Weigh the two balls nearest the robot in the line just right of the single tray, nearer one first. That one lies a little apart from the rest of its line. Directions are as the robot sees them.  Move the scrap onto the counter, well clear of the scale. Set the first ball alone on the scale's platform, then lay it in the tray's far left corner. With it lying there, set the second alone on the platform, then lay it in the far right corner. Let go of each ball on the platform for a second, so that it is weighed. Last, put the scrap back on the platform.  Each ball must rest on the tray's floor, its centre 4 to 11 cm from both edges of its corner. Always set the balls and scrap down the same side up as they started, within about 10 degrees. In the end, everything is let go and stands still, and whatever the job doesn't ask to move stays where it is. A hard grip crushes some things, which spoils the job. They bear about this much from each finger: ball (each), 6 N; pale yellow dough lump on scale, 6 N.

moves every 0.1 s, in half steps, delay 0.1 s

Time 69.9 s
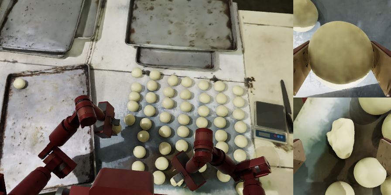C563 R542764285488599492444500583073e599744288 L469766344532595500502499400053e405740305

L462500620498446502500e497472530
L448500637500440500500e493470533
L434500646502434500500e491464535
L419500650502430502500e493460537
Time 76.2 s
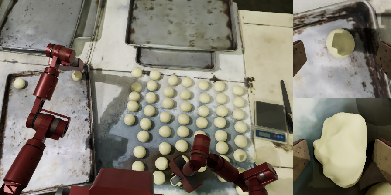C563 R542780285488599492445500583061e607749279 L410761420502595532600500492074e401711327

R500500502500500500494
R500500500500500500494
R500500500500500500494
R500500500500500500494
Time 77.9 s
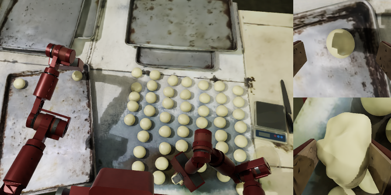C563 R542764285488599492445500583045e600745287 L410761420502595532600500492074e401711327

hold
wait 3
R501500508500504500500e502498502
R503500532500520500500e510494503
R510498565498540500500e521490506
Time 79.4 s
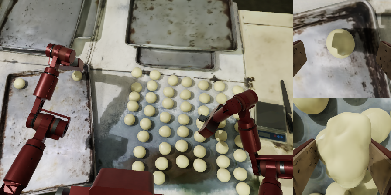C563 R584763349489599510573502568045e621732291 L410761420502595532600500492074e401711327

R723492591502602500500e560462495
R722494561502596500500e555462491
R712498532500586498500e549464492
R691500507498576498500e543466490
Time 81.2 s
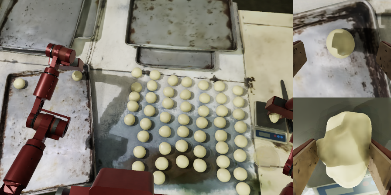C563 R663768360506599513590500457045e639720287 L410761420502595532600500492074e401711327

R500514498
R500512500e486510503
R500506500500500500529e486508505
R498502500500500500529
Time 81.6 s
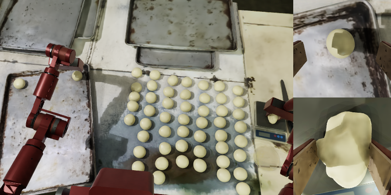C563 R663770360506599513590500457067e638721286 L410761420502595532600500492074e401711327

R500500500500500500507
hold
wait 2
R500482500
R500464500
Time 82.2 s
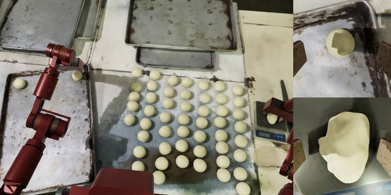C563 R662770360506599512590500457074e638721287 L410761420502595532600500492074e401711327

R490432483
R483406463
R492444477
R500490496e494502505
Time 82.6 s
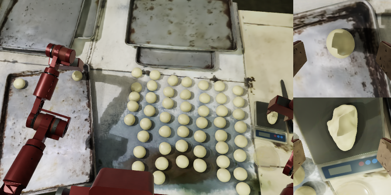C563 R660755356506599513591500457074e640719287 L410761420502595532600500492074e401711327

Re492504505
hold
hold
hold
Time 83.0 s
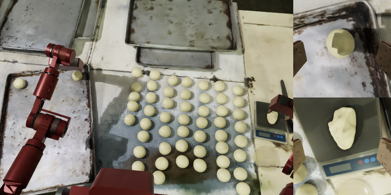C563 R661755356506599513590500457074e639719287 L410761420502595532600500492074e401711327

hold
hold
hold
hold
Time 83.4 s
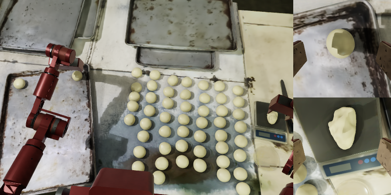C563 R661755356506599513590500457074e639719287 L410761420502595532600500492074e401711327

hold
hold
hold
hold
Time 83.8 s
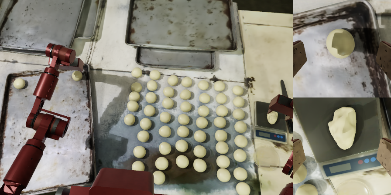C563 R661755356506599513590500457074e639719287 L410761420502595532600500492074e401711327

hold
hold
hold
hold
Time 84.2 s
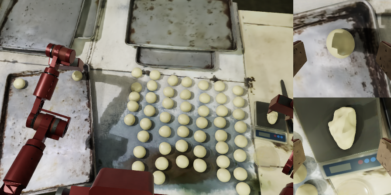C563 R661755356506599513590500457074e639719287 L410761420502595532600500492074e401711327

done
